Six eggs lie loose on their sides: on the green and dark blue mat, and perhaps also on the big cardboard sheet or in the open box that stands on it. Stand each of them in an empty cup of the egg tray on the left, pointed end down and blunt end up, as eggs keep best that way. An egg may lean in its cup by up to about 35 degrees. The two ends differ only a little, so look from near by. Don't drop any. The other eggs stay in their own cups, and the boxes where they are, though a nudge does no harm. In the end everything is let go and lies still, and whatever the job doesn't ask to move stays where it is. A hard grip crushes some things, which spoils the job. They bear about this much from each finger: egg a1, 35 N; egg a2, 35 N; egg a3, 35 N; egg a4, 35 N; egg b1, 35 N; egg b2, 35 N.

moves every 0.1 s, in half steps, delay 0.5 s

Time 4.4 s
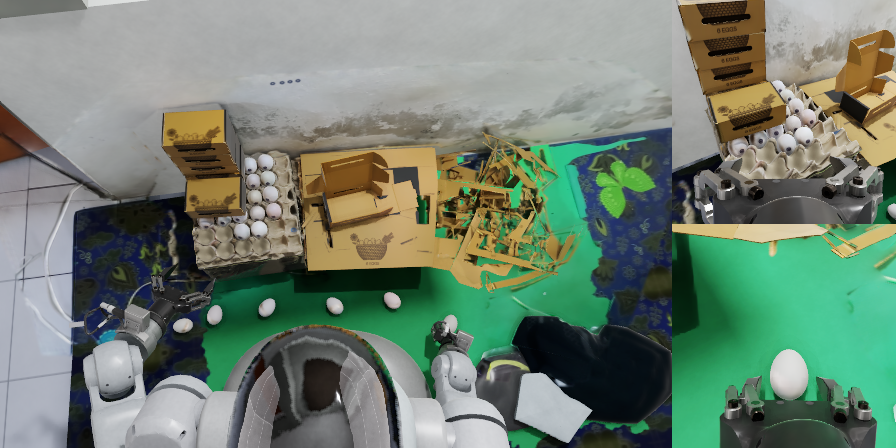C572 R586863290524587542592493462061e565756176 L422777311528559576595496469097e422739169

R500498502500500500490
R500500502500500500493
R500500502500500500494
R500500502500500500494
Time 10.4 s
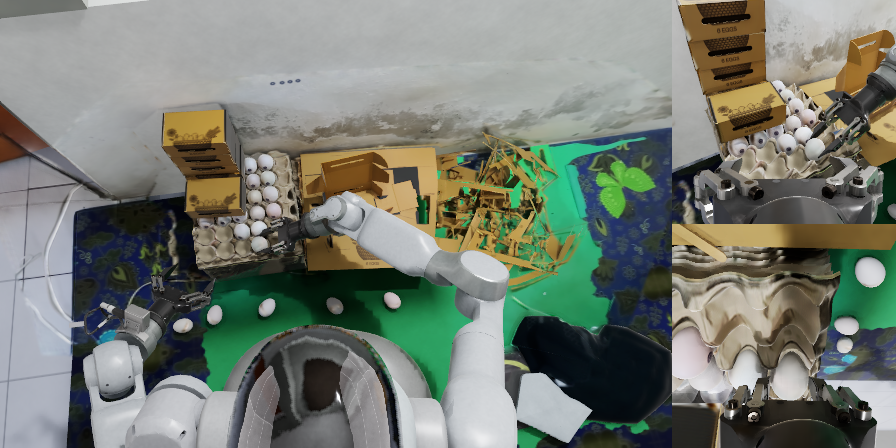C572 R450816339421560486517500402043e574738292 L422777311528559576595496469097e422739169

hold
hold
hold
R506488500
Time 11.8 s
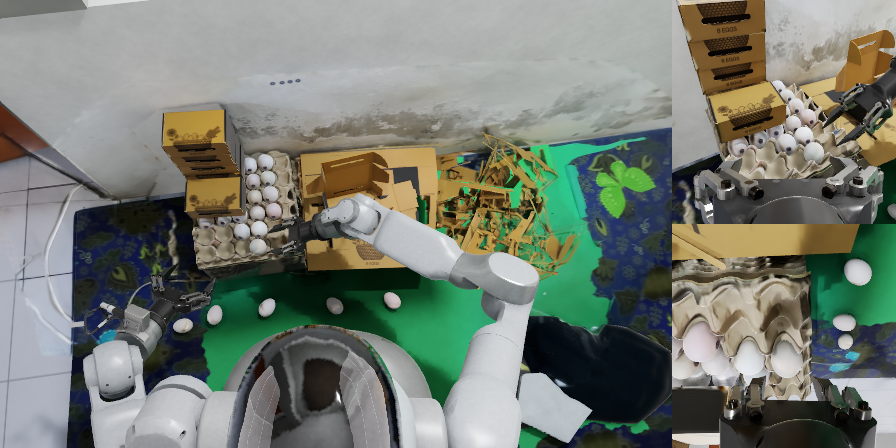C572 R461807336423563493507499400055e588733288 L422777311528559576595496469097e422739169

R622544441493526482500
R620554447493528482500
R619562455493528484500
R619570461493528482500
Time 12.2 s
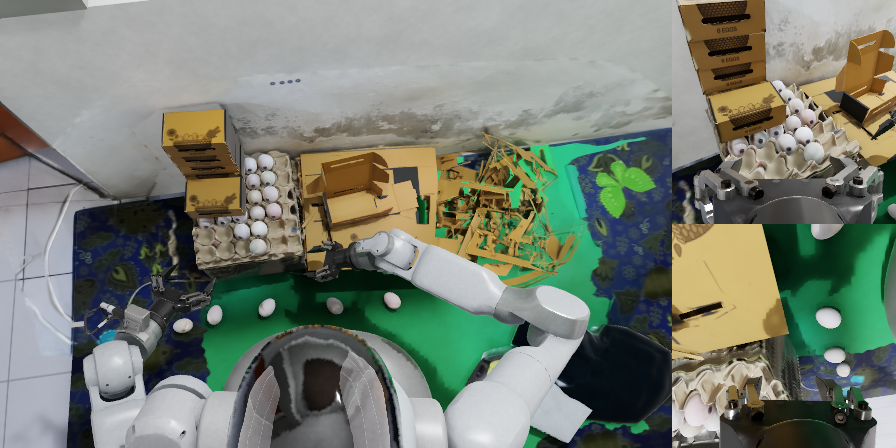C572 R486815323429570504488493401061e608732271 L422777311528559576595496469097e422739169

R620572471493530482500
R617574475493530482500
R621576479495530480500
R611570482497528482500
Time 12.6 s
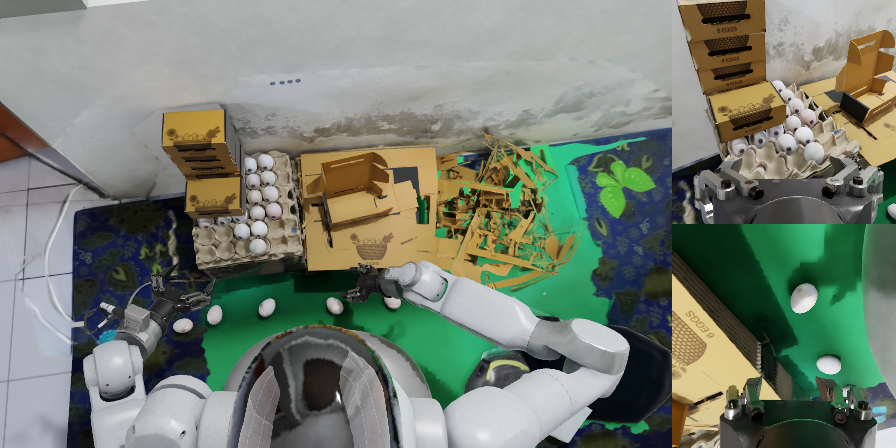C572 R510824312439578513468491406061e620728255 L422777311528559576595496469097e422739169

R599564483495526484500
R571546487497518488500
R546530495499512492500
R520514497500506498500
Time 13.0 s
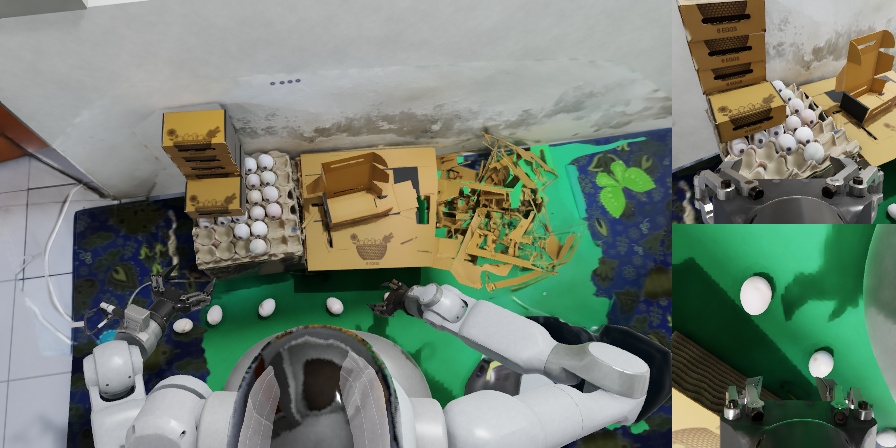C572 R533839306453586521448493415061e625725245 L422777311528559576595496469097e422739169

R506504498
hold
hold
hold
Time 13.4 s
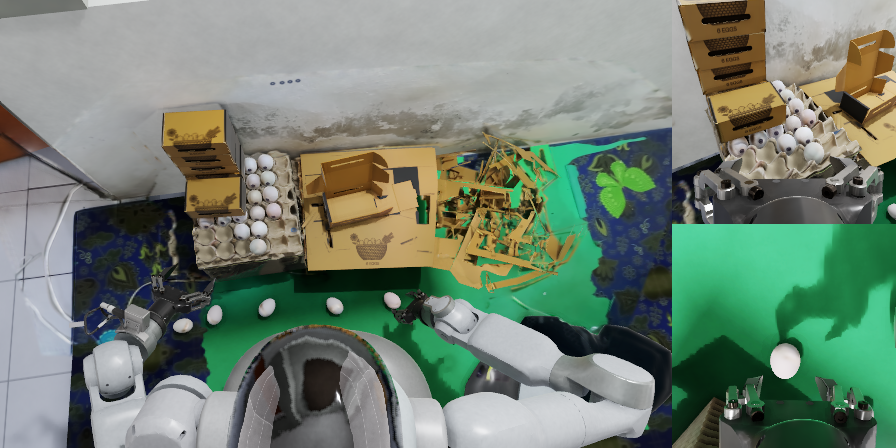C572 R550850303466590526435497424061e627725240 L422777311528559576595496469097e422739169

hold
R494512502
R490522505498502500500
R483540509
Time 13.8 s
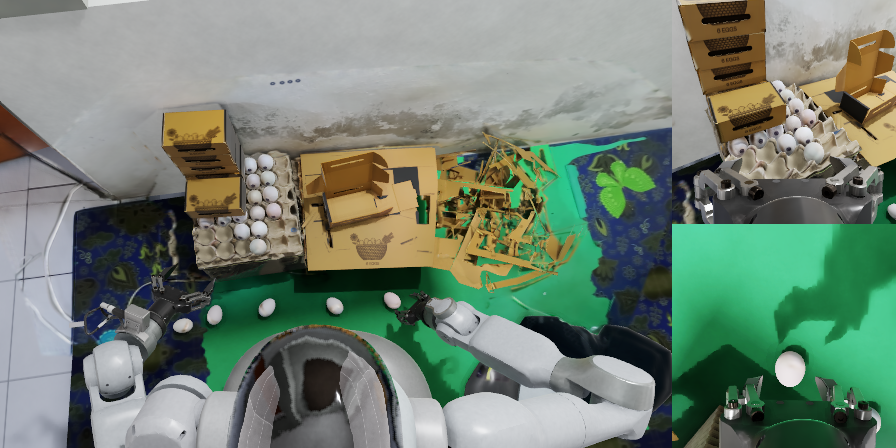C572 R552851303467591526434498425061e626725240 L422777311528559576595496469097e422739169

R479554514500502500500
R481554513
R485546511
R491530509
R492518503
R496510500500500500494
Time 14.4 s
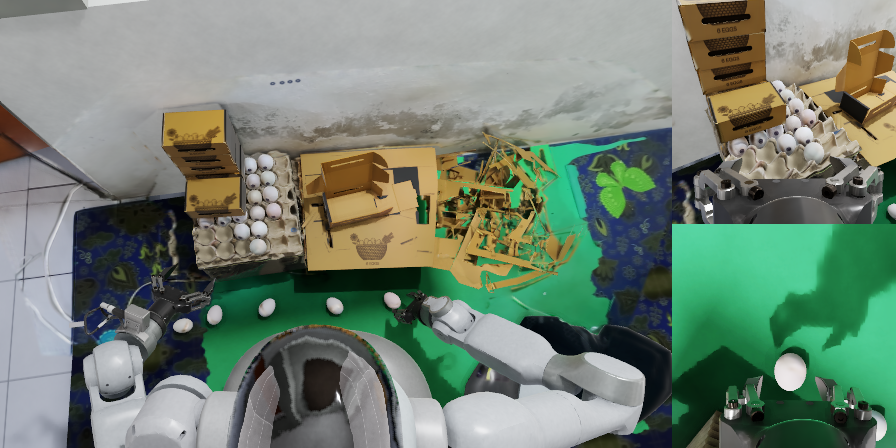C572 R550856304467591526433497426061e624729242 L422777311528559576595496469097e422739169

R496506500500500500494
R498504498500500500487
R498502498500500500487
R498502500500500500487
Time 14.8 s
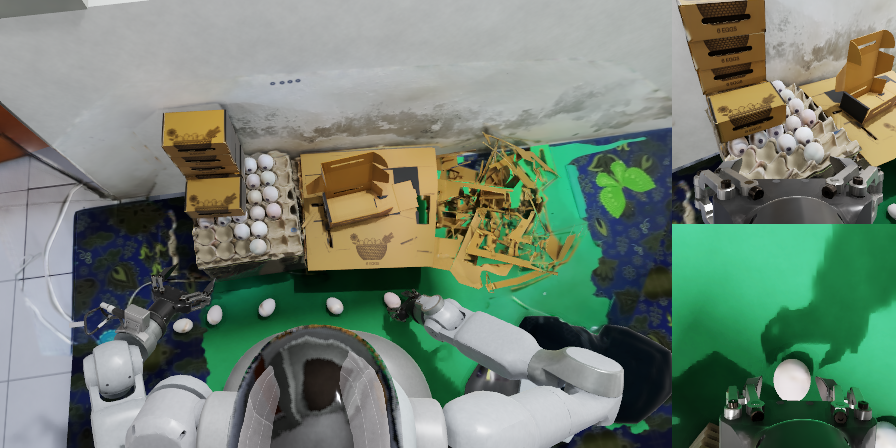C572 R548863307467591527432497427061e620735244 L422777311528559576595496469097e422739169

R500502500500500500487
R500500500500500500490
R500500500500500500494
R500500500500500500494
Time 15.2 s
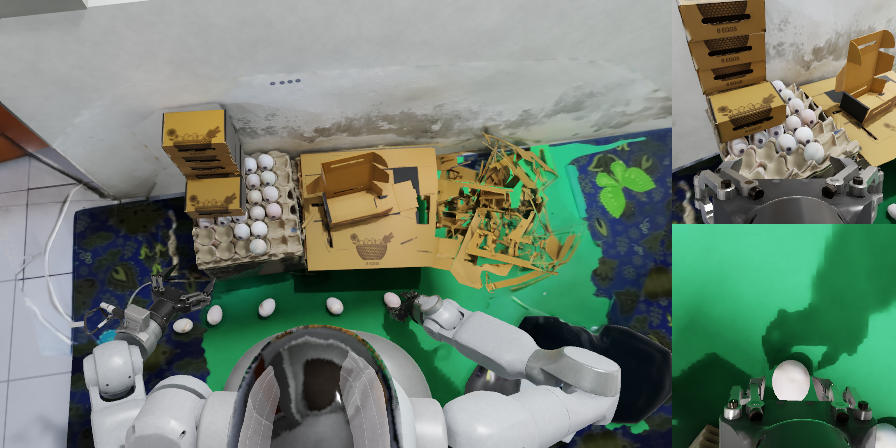C572 R547864307467591527432497427051e619735245 L422777311528559576595496469097e422739169

R502488498498500500494
R504474498498500500504
R490456499489512509500
R476446502477524520500
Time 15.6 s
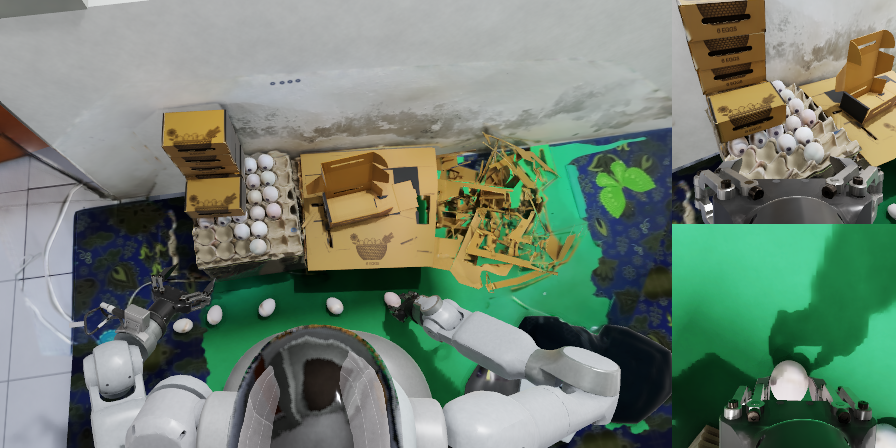C572 R547864307467591527432497427041e619735245 L422777311528559576595496469097e422739169

R442434508468532528500
R419430512464536533500
R397426516464538535500
R391428516462538533500
R391432514462534529500
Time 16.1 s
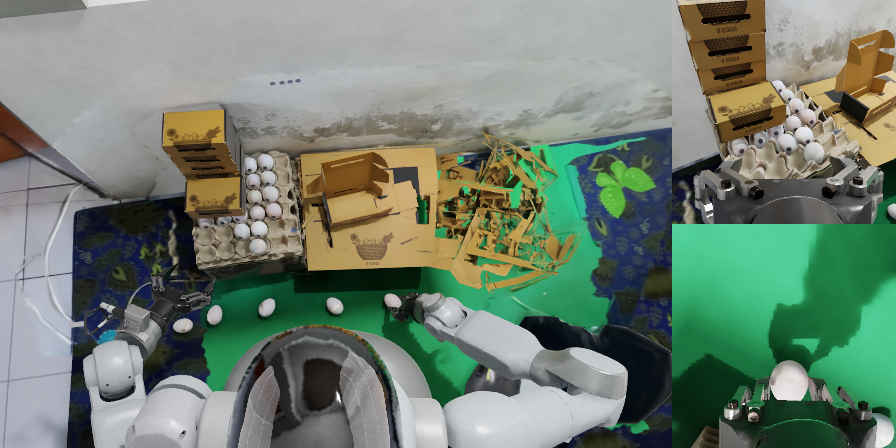C572 R546859304465591522428489432041e621734244 L422777311528559576595496469097e422739169

R393434514464532529500e473520536
R395436514464532527500e473514542
R401442513463532521500
R395440512461532521500
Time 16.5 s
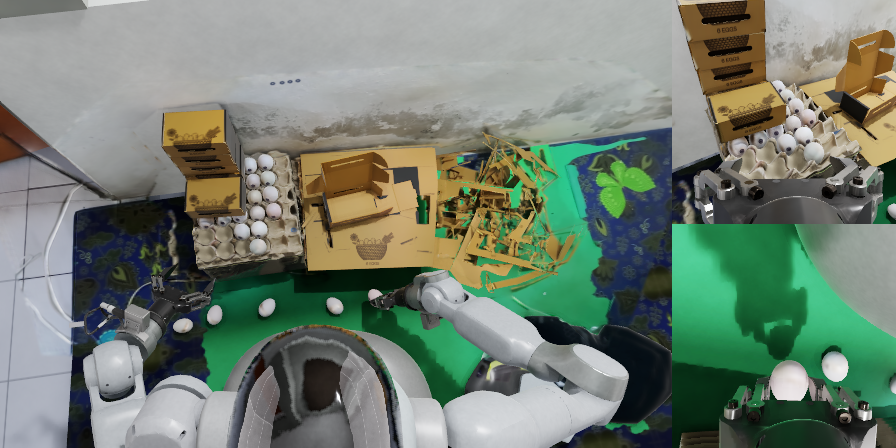C572 R530846305449585509419456461041e619735245 L422777311528559576595496469097e422739169

R391434516459532521500
R389430522457532517500e453524546
R386428526455532515500e445526548
R382428529453532515500
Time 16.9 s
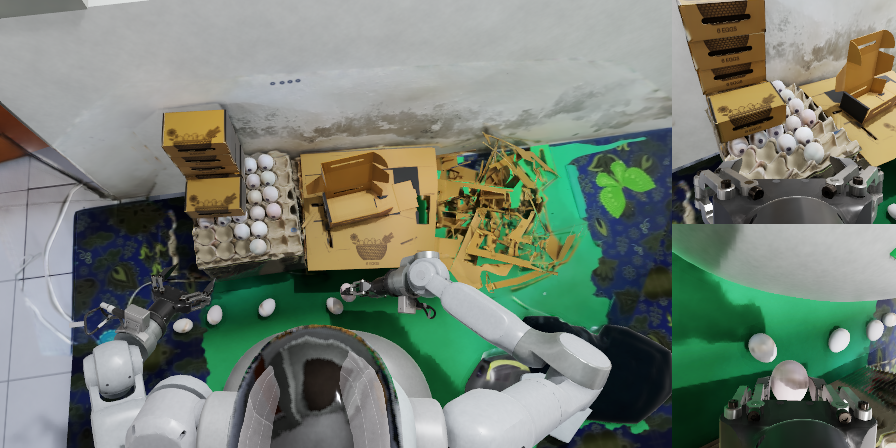C572 R509834306435576501424435497041e614740251 L422777311528559576595496469097e422739169

R380430531451534514500
R377432541449536512500
R375432543447536510500
R378446555446538508500
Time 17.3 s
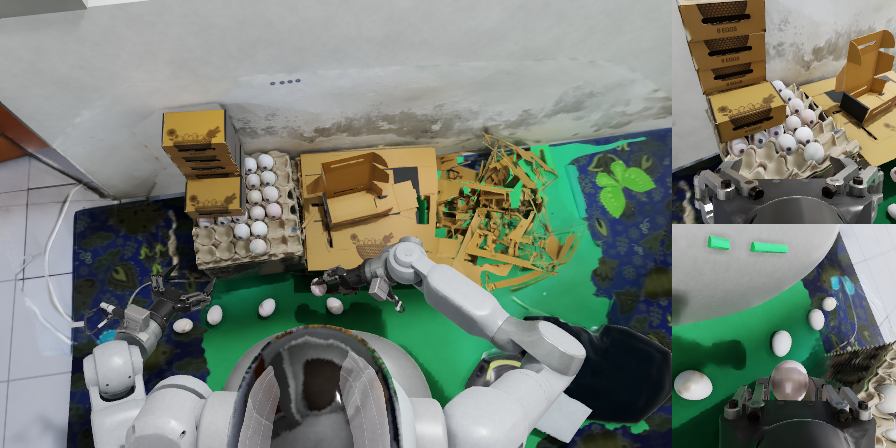C572 R488821309425566495437431537041e605746258 L422777311528559576595496469097e422739169

R378454565446540506500e382532533
R399480574450538502500e386522532
R414496579454534501500
R447510564470524498500
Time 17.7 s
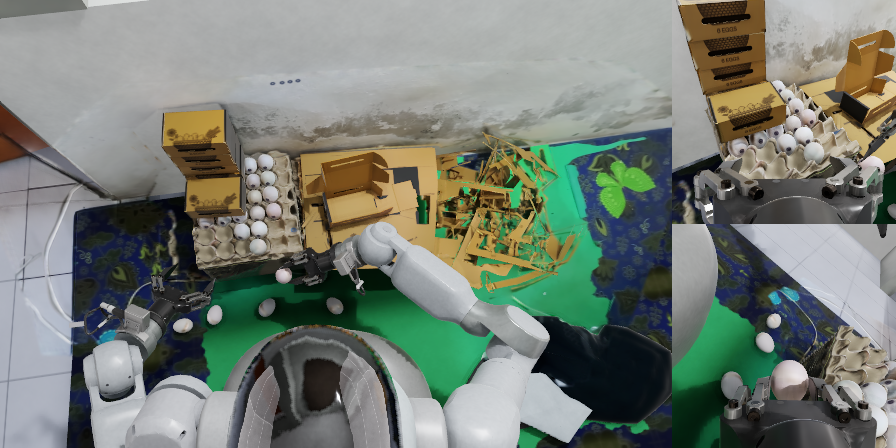C572 R464808315419558492457449575041e590752266 L422777311528559576595496469097e422739169

R469510546482516497500
R486506523492508499500
R495500512e499492512
R498494504e507492510
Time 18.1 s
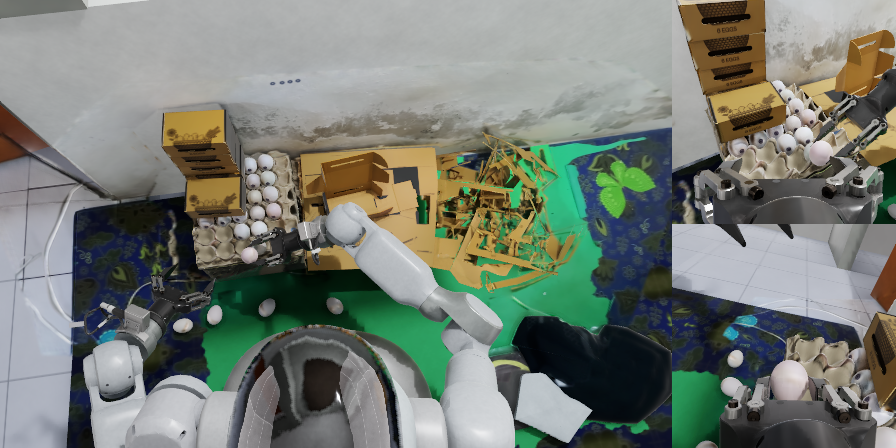C572 R443802328416554495482481597041e570757273 L422777311528559576595496469097e422739169

hold
hold
R498496502
R500498502
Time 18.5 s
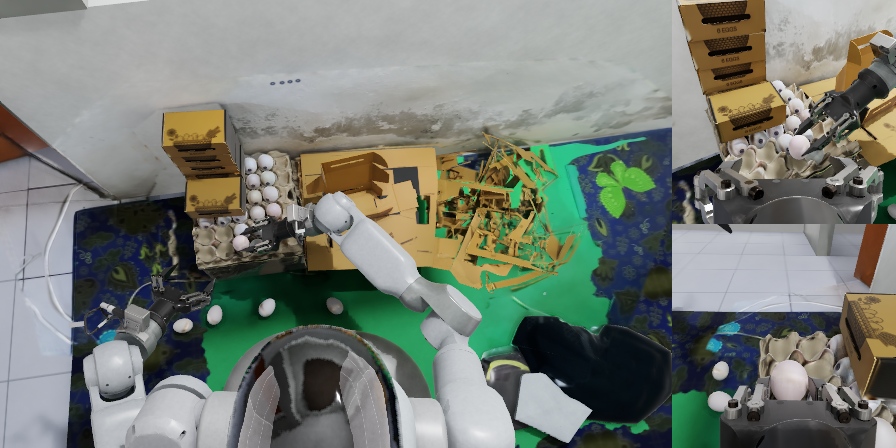C572 R437804336416555496491494599041e561756277 L422777311528559576595496469097e422739169

R498506502
R498514498
R498530498
R498540494
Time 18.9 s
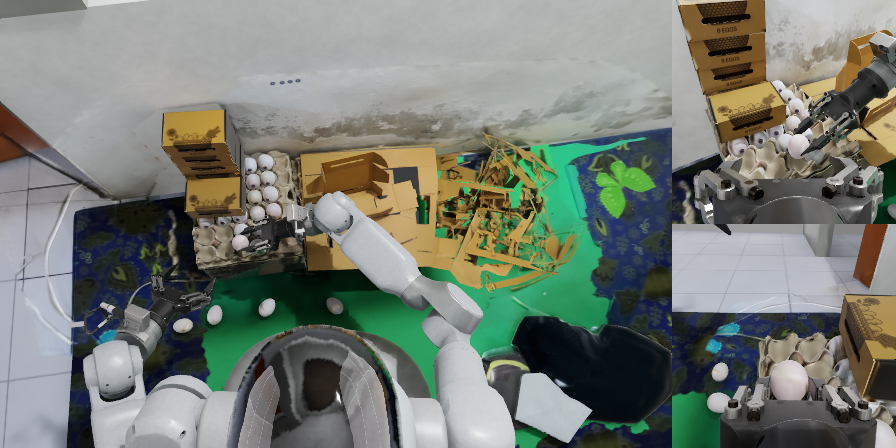C572 R437804336416555496491493599041e561756278 L422777311528559576595496469097e422739169

R498540494e499494508
R500534496e501490512
R502524498
R504516500
R500506500500500500514
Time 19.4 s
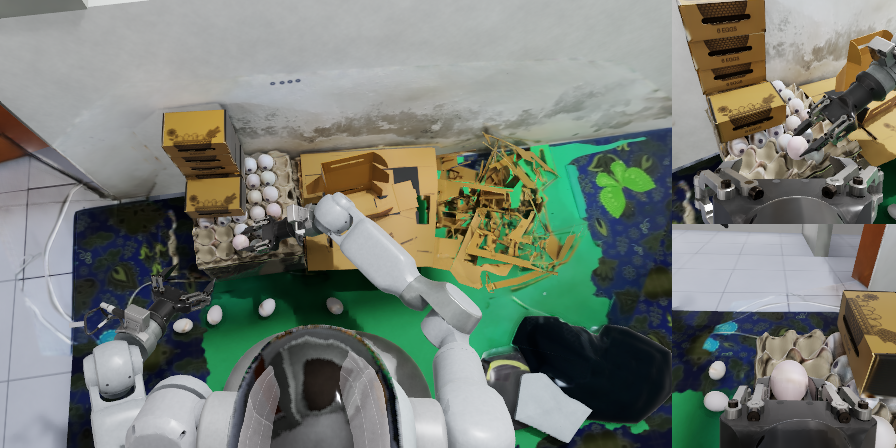C572 R437807336416554497492493599041e561756278 L422777311528559576595496469097e422739169

R500504498500500502508
R498502498500500502505e505492510
R500504498e505490512
R504506500
